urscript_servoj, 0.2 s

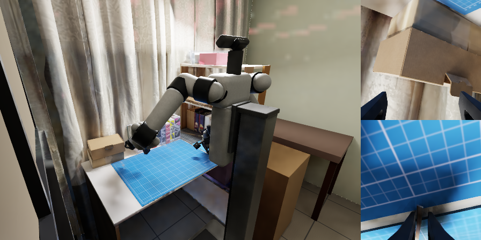R joints 13 49 -37 -123 -64 63 -73, 274 -231 15, -4 -15 -99, 94 -34 2, 10. L joints -6 57 -36 -113 -105 8 -48, 516 260 160, 79 24 -57, -42 88 -21, 61. Camera -440 664 679, 71 -62 -34, -66 -76 0
servoj([0.2251, 0.8592, -0.6423, -2.1537, -1.1150, 1.0928, -1.2722]) # right
rq_move(226) # right
servoj([-0.1055, 0.9904, -0.6303, -1.9664, -1.8349, 0.1459, -0.8318]) # left
rq_move(82) # left

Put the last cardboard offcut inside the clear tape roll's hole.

servoj([0.2291, 0.8570, -0.6444, -2.1535, -1.1127, 1.0916, -1.2729]) # right
rq_move(254) # right
rq_move(83) # left
